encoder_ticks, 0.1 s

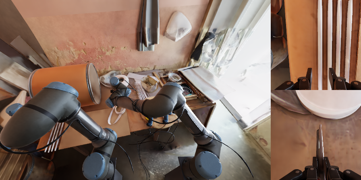R joints -36 -141 -65 -47 74 43, 668 268 57, 41 6 -91, 15 -99 0, 15. L joints -14 -107 -110 -53 91 65, 258 798 75, 1 -1 -100, 18 -98 1, 34. Camera -104 74 911, 69 0 -72, -1 -100 -1
1642,445,1313,1511,2891,2539,15,1887,827,801,1446,3082,2790,34

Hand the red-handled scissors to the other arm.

1643,452,1311,1509,2890,2539,0,1887,827,801,1446,3082,2790,34
